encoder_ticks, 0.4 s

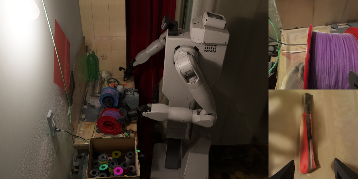R joints -32 -73 71 88 -86 -24 -12, 526 -494 66, 47 3 -88, 8 -100 1, 49. L joints -32 3 2 -125 5 27 1, 435 234 201, 92 -4 -40, -2 -100 4, 89. Camera 127 1578 1379, 12 -82 -56, -99 -14 0
1687,1217,2851,3054,1074,1777,1907,49,1686,2081,2070,626,2109,2352,2063,89

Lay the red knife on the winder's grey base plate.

1677,1300,2861,2953,1104,1781,1941,41,1686,2081,2070,626,2109,2352,2063,89
